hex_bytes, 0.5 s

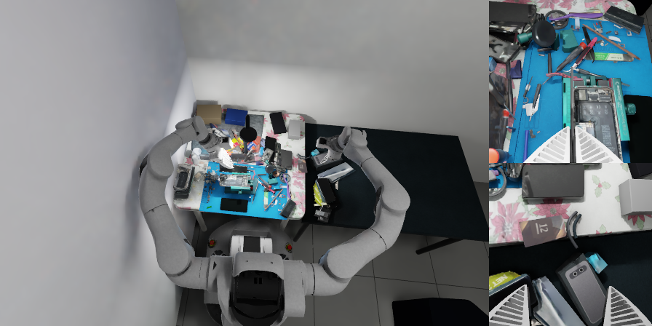R 434 1242 741, -5 95 31, 22 -29 93, 80. L -55 1250 673, 46 88 -12, -7 -10 -99, 2. Camera 1399, 1 87 48, 100 -1 0

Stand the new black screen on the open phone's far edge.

80080080080080080051F8028058037FD80A7FEFFF
